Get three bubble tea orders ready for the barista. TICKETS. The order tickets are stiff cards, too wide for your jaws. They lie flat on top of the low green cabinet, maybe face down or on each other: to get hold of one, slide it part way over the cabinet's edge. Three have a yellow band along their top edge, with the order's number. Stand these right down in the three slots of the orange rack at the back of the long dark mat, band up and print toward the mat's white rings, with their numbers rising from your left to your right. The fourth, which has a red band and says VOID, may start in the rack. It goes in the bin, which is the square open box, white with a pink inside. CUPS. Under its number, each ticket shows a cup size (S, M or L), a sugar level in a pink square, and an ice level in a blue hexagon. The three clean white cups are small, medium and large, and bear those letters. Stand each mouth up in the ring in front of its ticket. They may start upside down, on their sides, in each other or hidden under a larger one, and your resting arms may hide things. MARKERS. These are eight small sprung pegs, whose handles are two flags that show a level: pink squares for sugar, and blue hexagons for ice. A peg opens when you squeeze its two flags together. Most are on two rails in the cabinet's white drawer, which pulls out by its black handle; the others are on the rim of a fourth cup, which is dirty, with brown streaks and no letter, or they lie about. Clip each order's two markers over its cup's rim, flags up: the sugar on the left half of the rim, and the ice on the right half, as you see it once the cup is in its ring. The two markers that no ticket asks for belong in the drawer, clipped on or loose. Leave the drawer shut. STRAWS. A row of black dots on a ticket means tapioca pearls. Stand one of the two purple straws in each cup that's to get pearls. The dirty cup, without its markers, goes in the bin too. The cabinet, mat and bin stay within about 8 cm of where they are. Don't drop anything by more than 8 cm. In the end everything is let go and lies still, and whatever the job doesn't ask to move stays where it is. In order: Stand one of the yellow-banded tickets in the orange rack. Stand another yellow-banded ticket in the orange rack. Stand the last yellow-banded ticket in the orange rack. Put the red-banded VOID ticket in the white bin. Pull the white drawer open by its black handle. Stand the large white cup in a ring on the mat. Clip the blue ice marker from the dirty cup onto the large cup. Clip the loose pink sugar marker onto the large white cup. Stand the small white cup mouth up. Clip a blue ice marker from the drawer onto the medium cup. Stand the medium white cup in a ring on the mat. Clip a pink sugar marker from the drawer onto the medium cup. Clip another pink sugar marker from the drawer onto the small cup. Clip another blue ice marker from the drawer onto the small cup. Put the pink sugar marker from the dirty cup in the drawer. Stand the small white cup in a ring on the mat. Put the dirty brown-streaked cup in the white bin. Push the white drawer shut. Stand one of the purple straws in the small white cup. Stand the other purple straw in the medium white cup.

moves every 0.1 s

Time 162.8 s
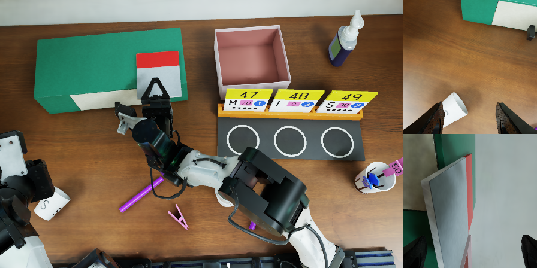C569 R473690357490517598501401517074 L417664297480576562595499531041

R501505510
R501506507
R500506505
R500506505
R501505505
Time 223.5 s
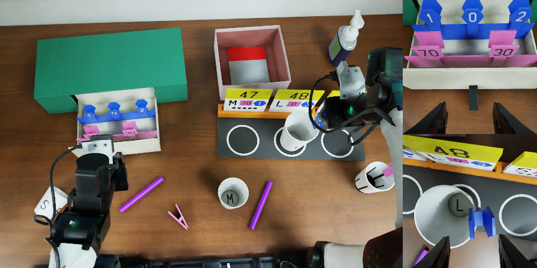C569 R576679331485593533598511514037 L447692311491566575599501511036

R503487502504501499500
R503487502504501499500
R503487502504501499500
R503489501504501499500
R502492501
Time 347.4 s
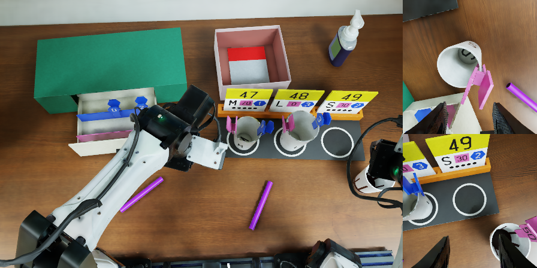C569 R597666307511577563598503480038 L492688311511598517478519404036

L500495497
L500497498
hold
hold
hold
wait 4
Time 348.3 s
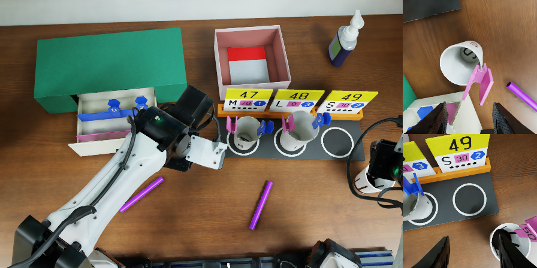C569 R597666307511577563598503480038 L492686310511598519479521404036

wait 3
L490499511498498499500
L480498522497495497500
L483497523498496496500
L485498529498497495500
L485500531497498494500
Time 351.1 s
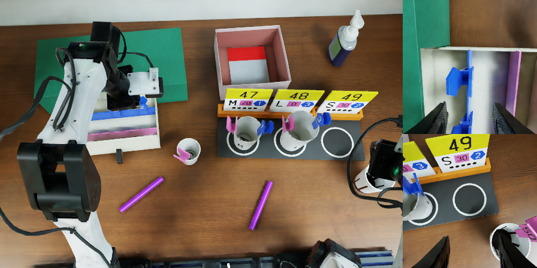C569 R597666307511577563598503480038 L461694347525596513514509401036

L497506512500501497500
L499505510500502497500
L499504507500502497500
L500504507
L499505507
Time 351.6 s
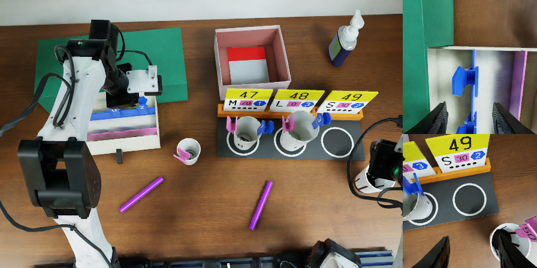C569 R597666307511577563598503480038 L460694348526596513514509401036

L499505507
L499504505
L500502503
L501500502
hold
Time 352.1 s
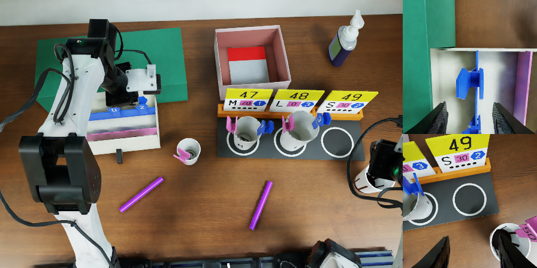C569 R597666307511577563598503480038 L460695350528595512513509401036

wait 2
L500503500
L501505501499500501500
L502510501497500501500
L504514501496500501500
L505516500496501501500
L506515500497501501500
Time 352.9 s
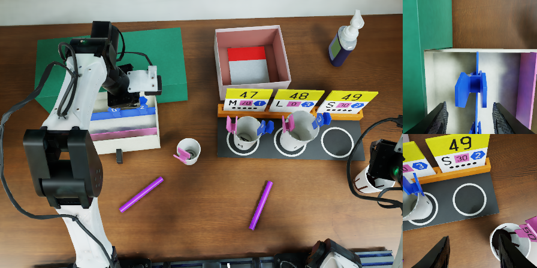C569 R597666307511577563598503480038 L460700350528596508513505401036

L506512500497501501500
L506510500
L506509500498501501500
L507509500
L507509500498502501500
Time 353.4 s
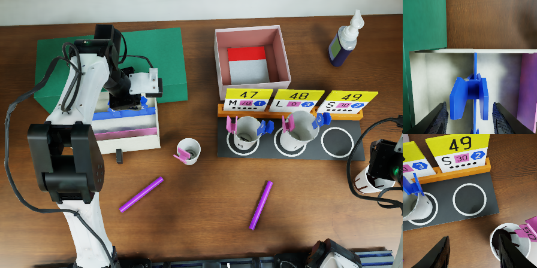C569 R597666307511577563598503480038 L460704350528596505512501401036

L508509500
L507507501
L506503500
L506502500
L506501500
L506501500
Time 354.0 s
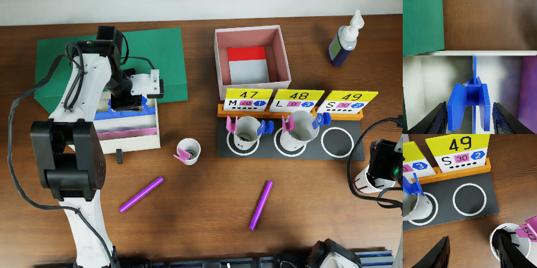C569 R597666307511577563598503480038 L461705350528596503512500401036

L506501500
L504501501
hold
hold
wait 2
L499501500499499501494
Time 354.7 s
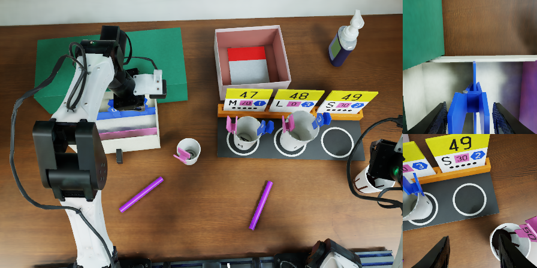C569 R597666307511577563598503480038 L462705350528596503511500401035

L499501500499499500494
L500501500499500500488
L500499500500500500488
L500498500500500500488
L500498499500500500488
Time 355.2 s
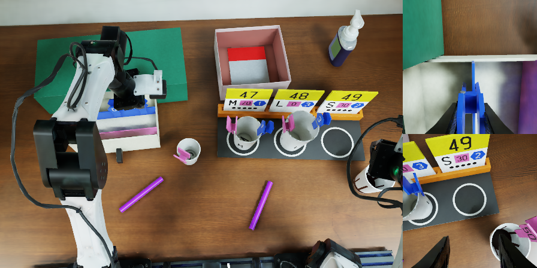C569 R597666307511577563598503480038 L462706350527596503511500401017

L500498499500500500490
L500498500500500500491
L500498500500500500494
L500498501500500500494
L500496500501500500504
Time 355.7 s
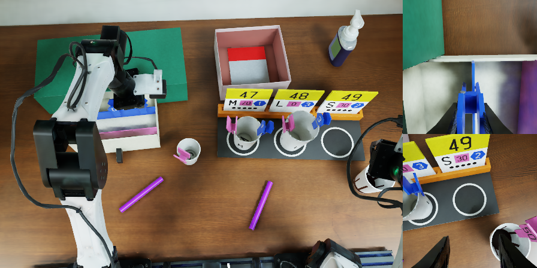C569 R597666307511577563598503480038 L462706350527596503511500401017

L500493500502500500500
L500489498503500500500
L500485497504500500500
L500480496504500500500
L500476495505500500500
L500473494506500500500
L501472493507500500500
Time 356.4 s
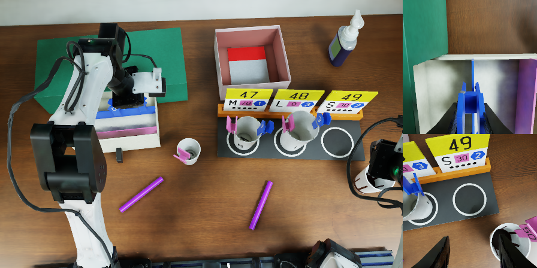C569 R597666307511577563598503480038 L462702350527596506511503401017

L501478493505500500500
L501486494503500499500
L500493494
L500494494
L500494494
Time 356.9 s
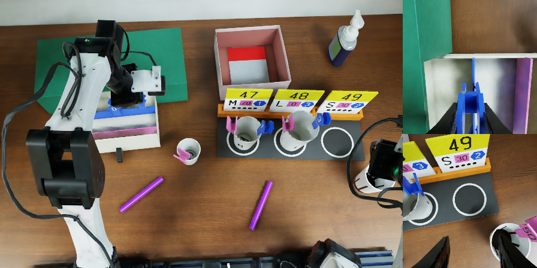C569 R597666307511577563598503480038 L462699350527596509511506401017

L500494494
L500494496
L501494498
L501497499
hold
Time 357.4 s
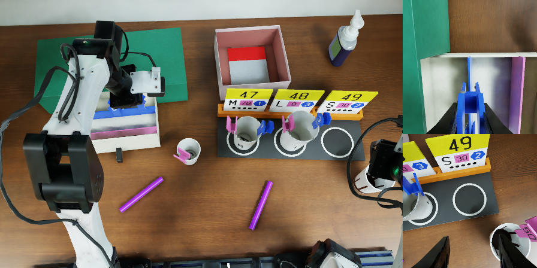C569 R597666307511577563598503480038 L462697349527596509511507401017

hold
hold
hold
hold
L512493493499504500500
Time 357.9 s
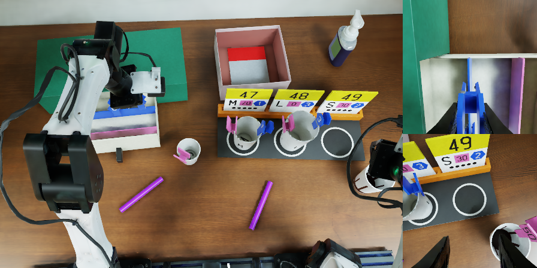C569 R597666307511577563598503480038 L463697349528596509510507401017

L522486485499508500500
L521486486499508500500
L525483483500510500500
L527484480499512501500
L532484477499514501500
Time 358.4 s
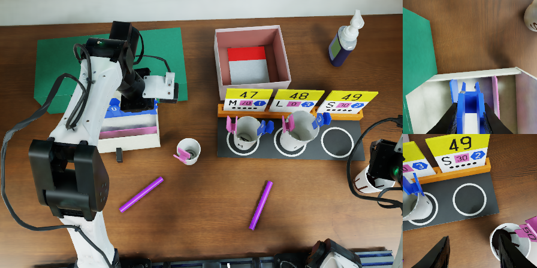C569 R597666307511577563598503480038 L472692342529596504500505400017

L536486475499515501500
L535488475499515500500
L533490475499515500500
L531495475498514500500
L528499477498513501500
